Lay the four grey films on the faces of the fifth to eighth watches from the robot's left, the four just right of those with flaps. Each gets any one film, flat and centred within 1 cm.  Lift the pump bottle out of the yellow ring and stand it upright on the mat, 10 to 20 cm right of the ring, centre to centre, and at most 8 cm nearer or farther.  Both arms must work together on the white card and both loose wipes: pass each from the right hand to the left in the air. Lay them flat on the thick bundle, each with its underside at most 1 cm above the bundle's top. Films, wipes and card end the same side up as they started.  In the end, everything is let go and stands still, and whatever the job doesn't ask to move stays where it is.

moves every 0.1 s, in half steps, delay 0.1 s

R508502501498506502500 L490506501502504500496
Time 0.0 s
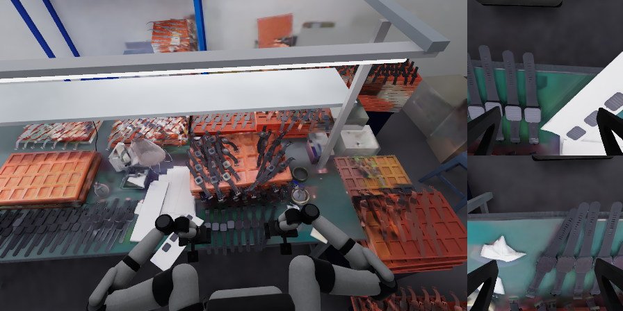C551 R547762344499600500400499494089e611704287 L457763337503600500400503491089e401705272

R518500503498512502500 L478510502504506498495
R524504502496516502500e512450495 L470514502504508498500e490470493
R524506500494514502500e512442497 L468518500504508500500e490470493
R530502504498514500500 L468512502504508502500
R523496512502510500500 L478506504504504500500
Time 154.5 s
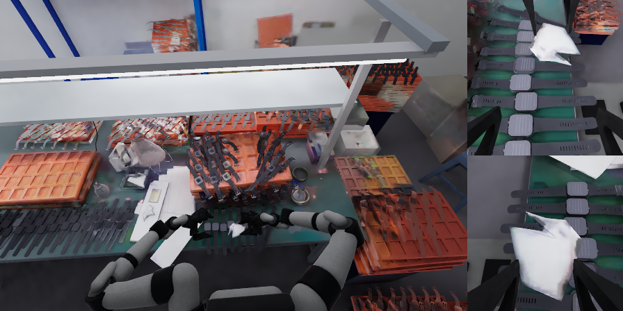C551 R504771355424565492490501599049e583676315 L474765355582557503503501400088e403699277

R478496498 L519500493
R480496499e500506502 L516498495
R484496499e502506502 L514498495500504500500
R482496495 L512498495
R488498497 L512498497
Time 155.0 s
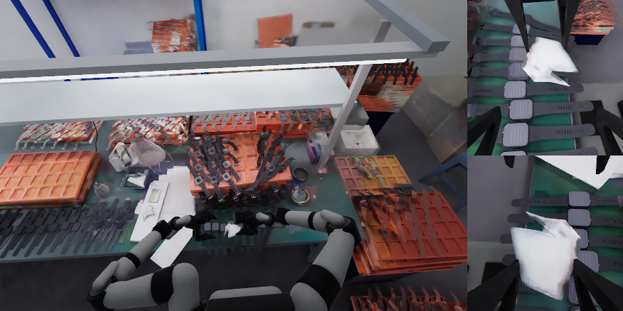C551 R500771355424565490488501599049e582677317 L477765354582557500500500400088e403700278

R488498497 L512498495
R484496495 L510498497500504500500
R484498495 L510498497
R482496495502496502500 L510498499
R482496495 L510500497
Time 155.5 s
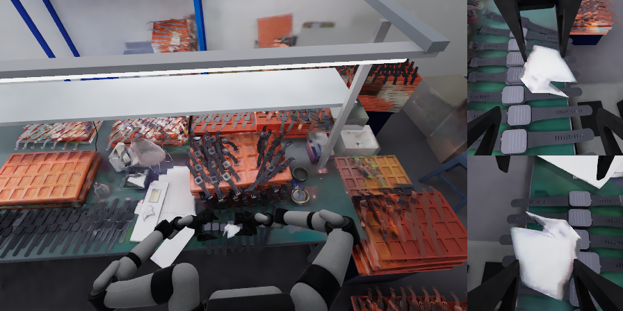C551 R498771355425565490488501599049e582677317 L479764353582557499498501400088e403700278

R482496497 L512500497500504500500
R484496499 L512498495
R484496499 L510498497
R484496497 L510500495
R488496499 L508500497
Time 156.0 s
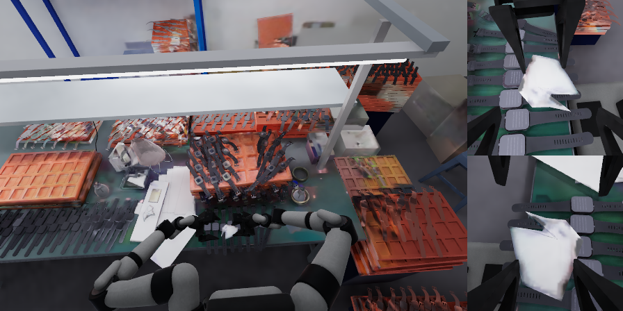C551 R496771354424565490487500599049e581678318 L481765353582558498497500400088e404701279

R490494497 L506498496
R492494499
R494496500
R494496500
R494494500
R494496500
R496496500
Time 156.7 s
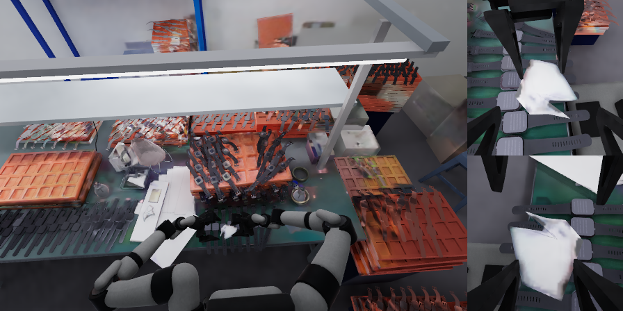C551 R495771354424565490487500599049e580678318 L482764352582558497496500400088e404701279

hold
hold
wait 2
L518510499
L530516498
L536516497498500498500
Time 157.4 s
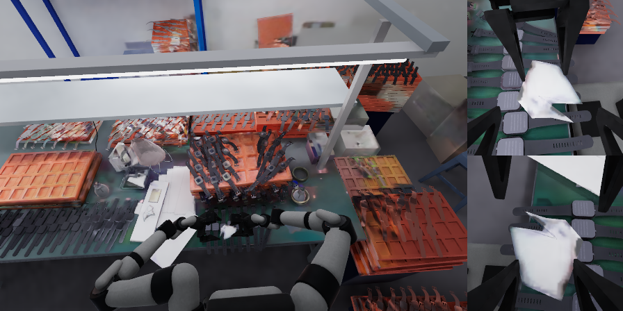C551 R494771354424564490487500599049e580678318 L483766352581558497497500400088e404701279

L520510499
L510516499
L506522496
L506524496
L502522496
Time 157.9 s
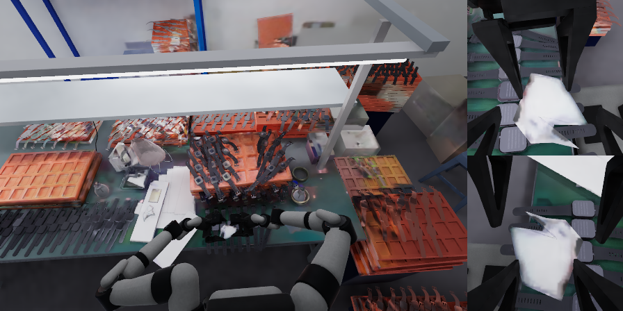C551 R494771354424564490487500599049e580678318 L488768352582557497496501400088e406705281

L502518498
L504516498
L502516498
L502516496
L502516496
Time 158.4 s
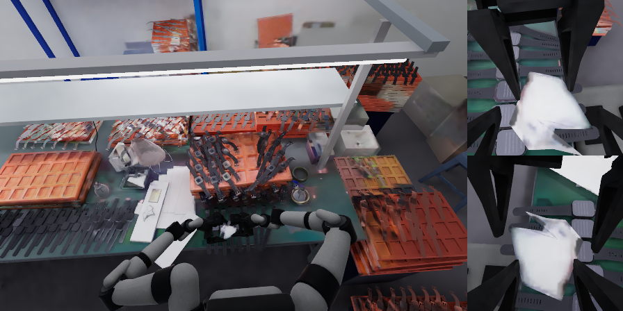C551 R494771354424564490487500599049e580678318 L489770352582557497496501400088e407708281

L500512498500498500495
L498508498498498500495
L496506496498500500495
L496508496498500500495
L498506496498500500495
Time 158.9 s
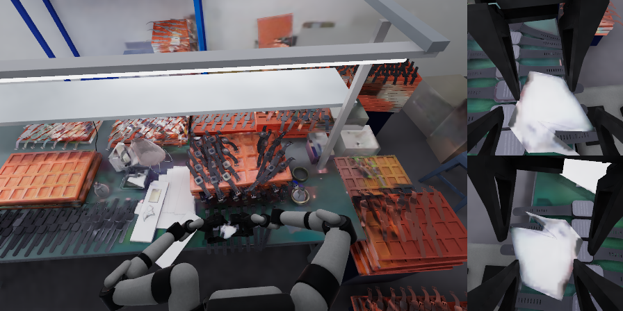C551 R494771354424564490487500599049e580678318 L490771352582557498497501400082e407708281

L498506498498500500495
L498502498500500500495
L498502498500500500495
L500500500500500500495
L502500500500500498495
